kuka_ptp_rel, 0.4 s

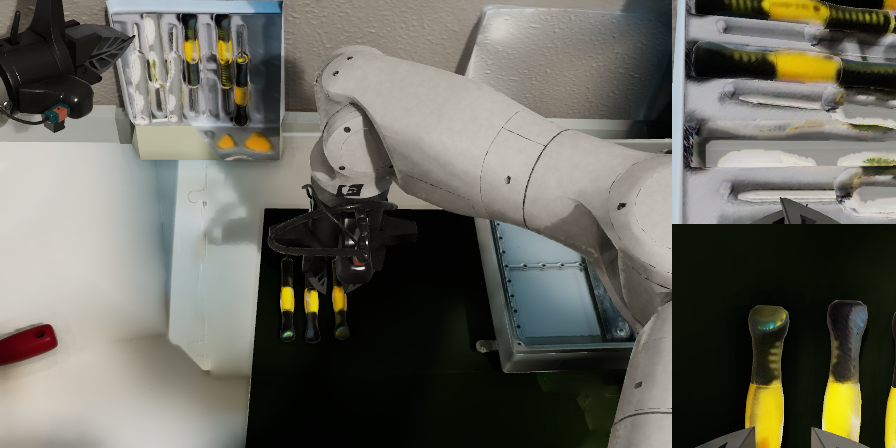R joints -3 -64 -23 -72 -4 -48 66, 438 -107 40, -19 1 -98, -5 100 3, 21. L joints 54 -63 -70 -73 38 -29 -37, 644 116 188, 66 -67 -32, -36 10 -93, 0. Camera -5 -7 922, 50 -10 -86, -5 -99 9

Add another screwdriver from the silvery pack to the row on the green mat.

R: PTP_REL {A1 -0.13, A2 8.46, A3 6.94, A4 -20.73, A5 -40.37, A6 17.25, A7 -17.54}
R: GRIP(19.7)
L: GRIP(0.2)
